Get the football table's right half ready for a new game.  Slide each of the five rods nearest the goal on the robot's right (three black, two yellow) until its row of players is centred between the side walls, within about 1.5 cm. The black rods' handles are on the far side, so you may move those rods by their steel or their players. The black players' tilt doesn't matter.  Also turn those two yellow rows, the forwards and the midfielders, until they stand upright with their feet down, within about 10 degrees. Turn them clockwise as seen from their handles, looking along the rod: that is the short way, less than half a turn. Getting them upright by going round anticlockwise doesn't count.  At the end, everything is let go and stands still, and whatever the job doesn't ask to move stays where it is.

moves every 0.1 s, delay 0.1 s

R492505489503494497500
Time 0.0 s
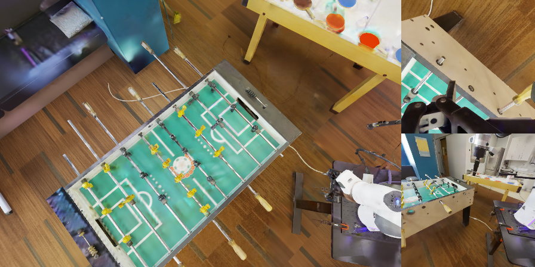C575 R652760257489598518485517403088e770665211

R484511479506489495500
R477515469510483492500
R471518464511480491500
R473513473509484492500
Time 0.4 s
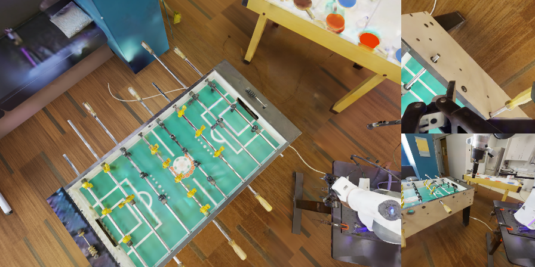C575 R650763253491597521493521402088e768665211

R472513475510485492500
R471512476511484492500
R475509480509487493500
R474511475509486492500
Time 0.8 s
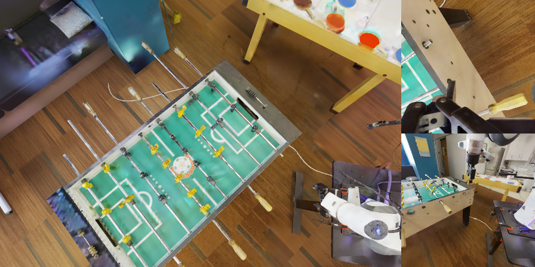C575 R642768242494595530515531406088e759665211

R473511473510485491500
R478508478509488492500
R476510475510487492500
R474511474511486491500
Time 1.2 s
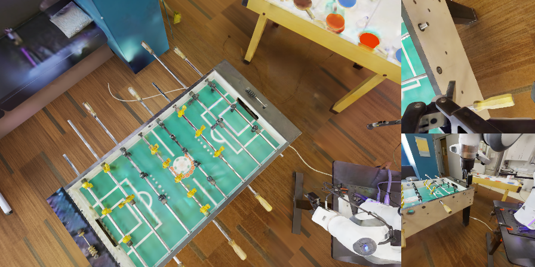C575 R637772235495593536530536411088e751665211

R478508479510488492500
R475510475510487492500
R473511473511485491500
R476509478510488493500
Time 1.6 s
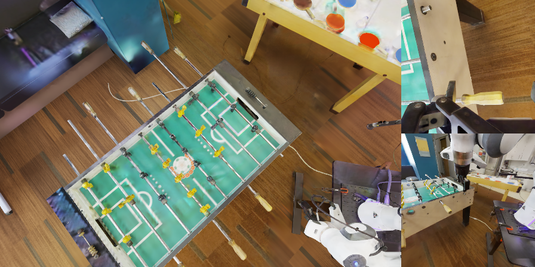C575 R630776226496590544546541421088e741667211

R474510474510486492500
R472511473511485491500
R476508478510487492500
R474510475511485491500
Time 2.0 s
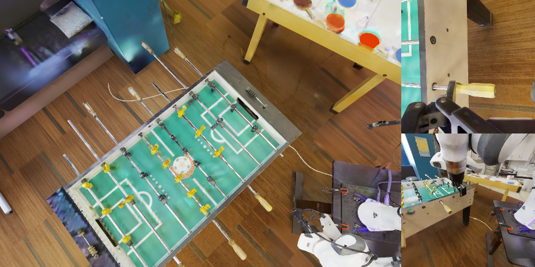C575 R624780218495586551559543432088e732669209

R472511473511484491500
R475508477510486492500
R473510474510485491500
R471511472511484491500
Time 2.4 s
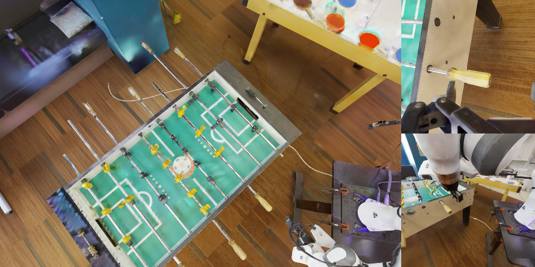C575 R619784211494582557570544444088e724673208

R474508477510486492500
R473510474511485491500
R471511472512484491500
R474508476510486492500
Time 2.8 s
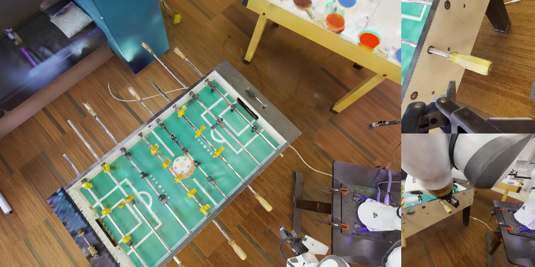C575 R612789202490577563582542461088e714679204

R472510473511485492500
R470511471511484491500
R474508476510487492500
R473510472511486492500
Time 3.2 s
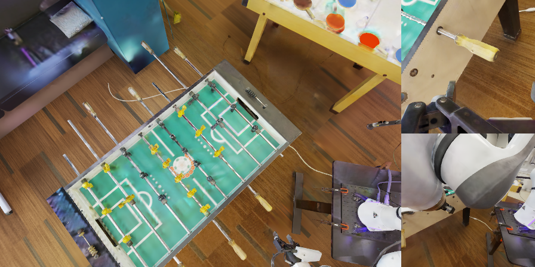C575 R605793194485572567590539478088e707685200

R471510470512484491500
R474508475510486493500
R473510472511486492500
R470511471512484492500
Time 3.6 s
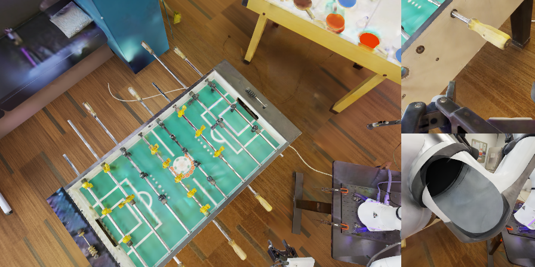C575 R600796187481568570594534493088e702691195

R474508475510487493500
R472510472511486492500
R470511471512484492500
R473507476511487493500
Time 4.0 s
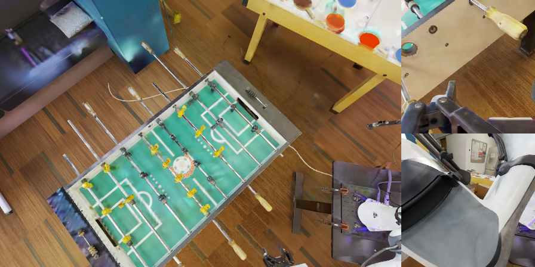C575 R594800179475564572596527510088e697698190

R472510473511486493500
R470510471512485492500
R474508475511487494500
R472509473512486493500
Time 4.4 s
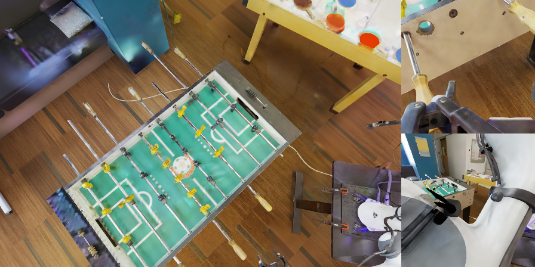C575 R587804170468560573595518527088e693706185

R470511470513484493500
R474508475511487494500
R472510473511486494500
R470512471512485493500
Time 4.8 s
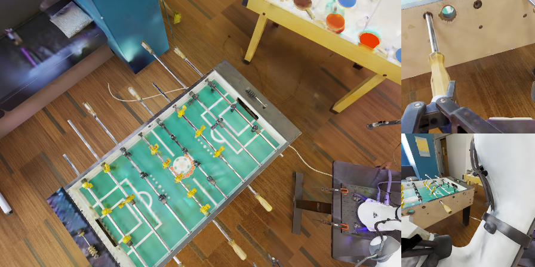C575 R580809161460556573590507544088e691716179

R473509476511487494500
R469516479511487494500
R466522482511486494500
R466522486510486495500
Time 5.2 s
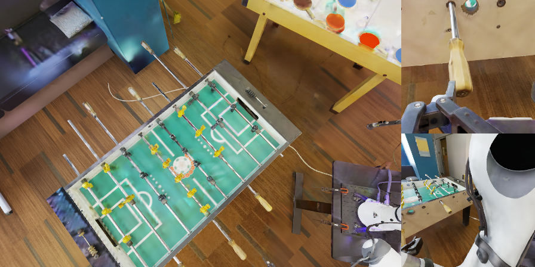C575 R575812155455553572584498555088e690725175

R468526495507489496500
R472524503505493498500
R475521508503495499500
R478517508503496500500
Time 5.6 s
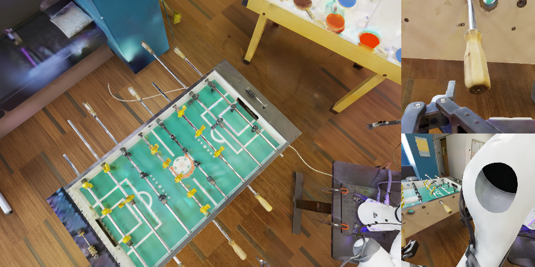C575 R568821155450551571577488562088e688737173

R482511505502496500500
R485509504501497500500
R486507504501497500500
R487506504
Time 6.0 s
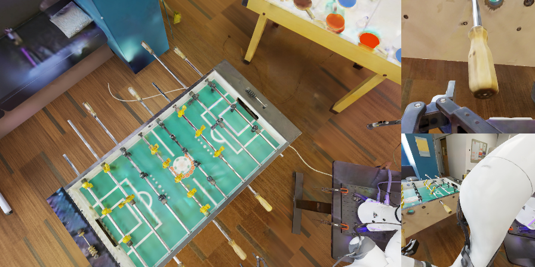C575 R565826157450550571576487564088e687743173

R488506505
R488507505
R488507505
R489506504
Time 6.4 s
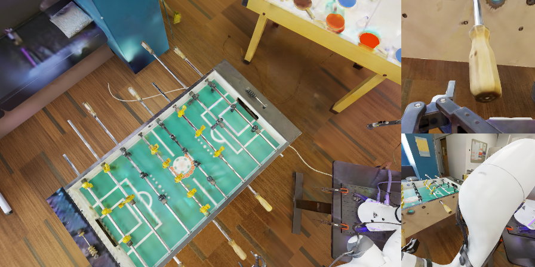C575 R563828159450550571576487564088e687745174

R490503502
R491501500
R492500499
R493499499
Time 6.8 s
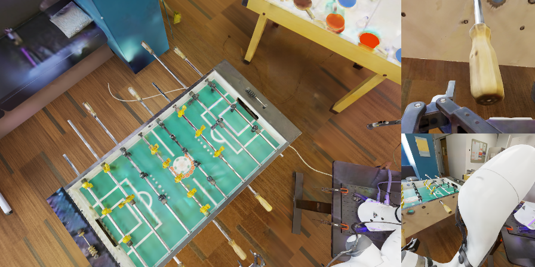C575 R562829160450550571576486564088e687747174

R493499499
R494499499
R496500500
R498501500
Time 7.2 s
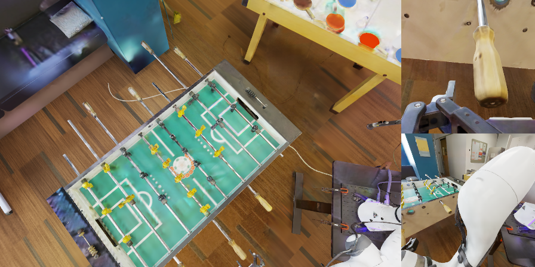C575 R561829160448549570575486565088e687748174

hold
hold
hold
hold
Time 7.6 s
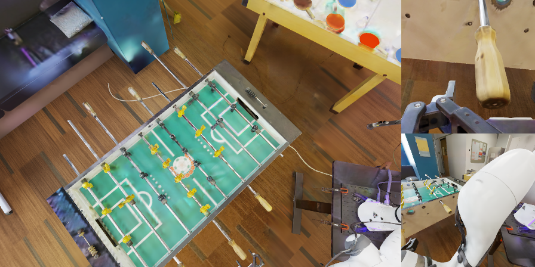C575 R560829160448549570575486565088e687749174

hold
R500499500500500500460
R500500499500500500460
R500500499500500500460
R500500500500500500460
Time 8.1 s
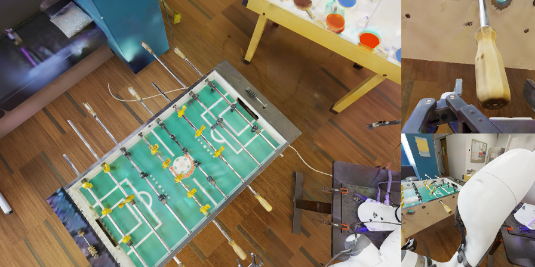C575 R560829160448549570575487565068e687749174

R500500500500500500460
R501500500500500500460
R500500500500500500460
R502500501500500500461
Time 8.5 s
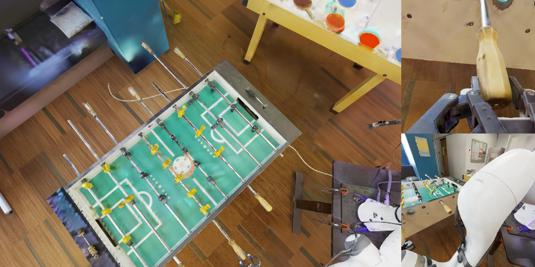C575 R560829159447549569574487566039e687749174

R502500501500500500461
R502500501500500500461
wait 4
R501500500494500506490
R500500500489500513490
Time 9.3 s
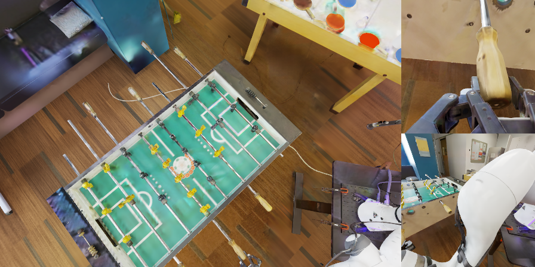C575 R560829159447549569574487566039e687749174

R500500499484500518490
R500500499480500520490
R501500497478499521490
R501500496477499521490
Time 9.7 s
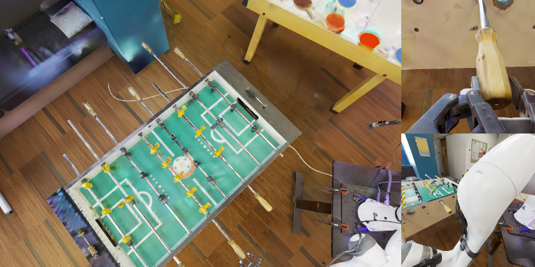C575 R559829160440547564575507565039e686740176

R501500496477498521490
R501500496478498521490
R500500497478498521490
R499499497479498520490
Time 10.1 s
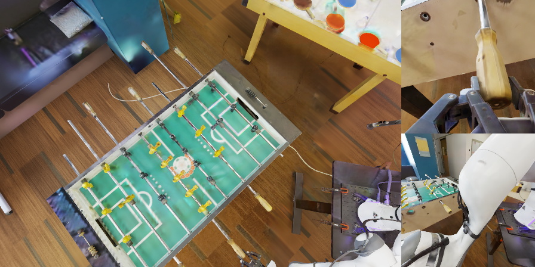C575 R558829161429544555570537561039e686732179

R498499498479498520490
R497499499479498520490
R497498500479498521490
R496498500480499521490
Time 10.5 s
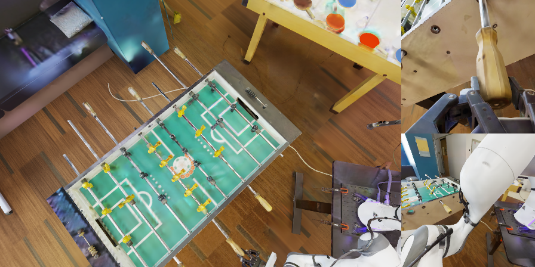C575 R557829162421539547561559553039e686728180

R496498501480499521490
R495498501480499521490
R494497502480500522490
R493497504480500522490
